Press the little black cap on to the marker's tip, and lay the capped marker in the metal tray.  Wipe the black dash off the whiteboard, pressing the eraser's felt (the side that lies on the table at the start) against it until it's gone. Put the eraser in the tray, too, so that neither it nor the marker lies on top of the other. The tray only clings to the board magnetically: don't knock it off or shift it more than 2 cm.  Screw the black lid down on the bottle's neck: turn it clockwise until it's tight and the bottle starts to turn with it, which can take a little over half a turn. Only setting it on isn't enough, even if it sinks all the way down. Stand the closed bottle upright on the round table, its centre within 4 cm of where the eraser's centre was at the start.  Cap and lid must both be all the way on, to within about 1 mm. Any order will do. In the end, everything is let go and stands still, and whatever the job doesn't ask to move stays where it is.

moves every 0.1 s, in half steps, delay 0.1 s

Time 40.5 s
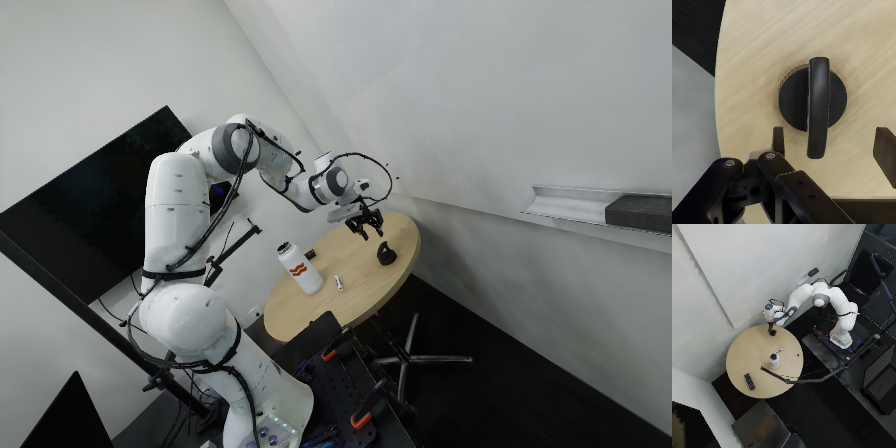C521 R454638510499600500411499545060e420503420

R499496498
hold
R497502497
R497502497
hold
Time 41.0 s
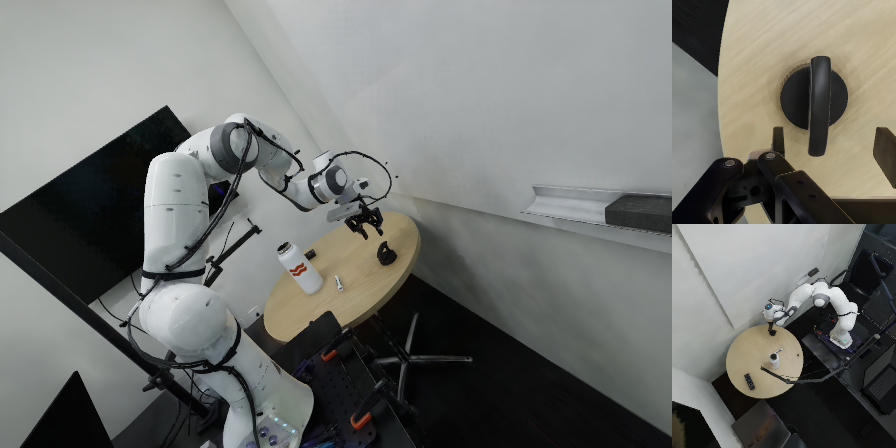C521 R454637510499600499410500544060e420503420

hold
hold
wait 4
R501512502501500498481
R501524504501500498481
R501544504502500501484
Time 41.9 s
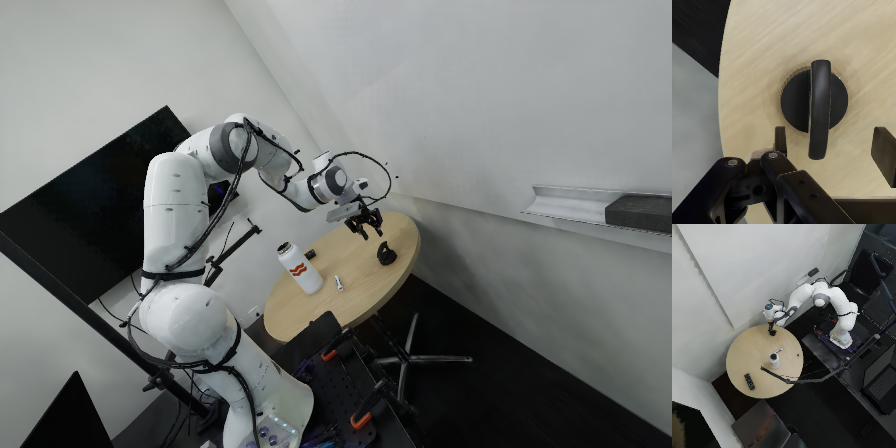C521 R454638509500600499410501544048e420503420

R502558509502500501494
R503566511
R504566514
R504558516
R507548519
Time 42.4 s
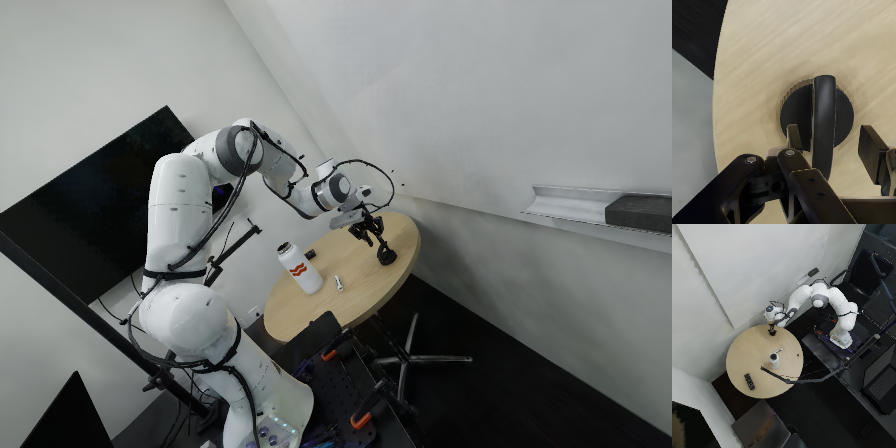C521 R453644508499600498410500544042e421505422

R509540521
R510536524
R510532524
R511532522
R509534521
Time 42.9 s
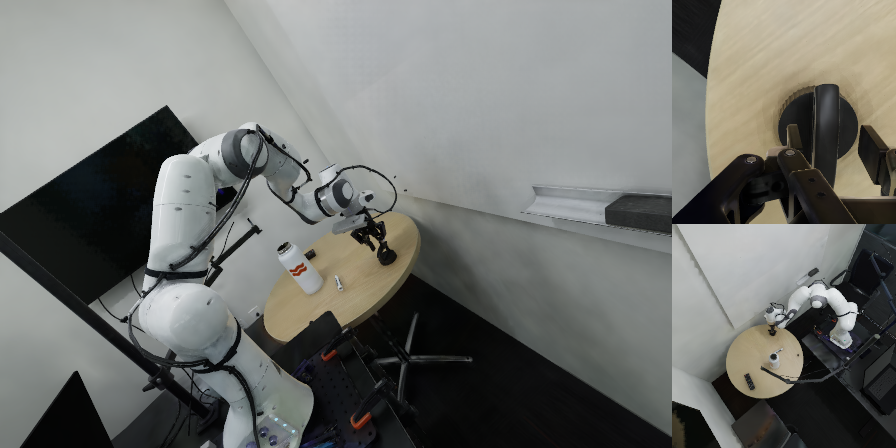C521 R452649508499600498410500544042e422508423

R509532519
R509528521
R511522522
R511520522
R511518522
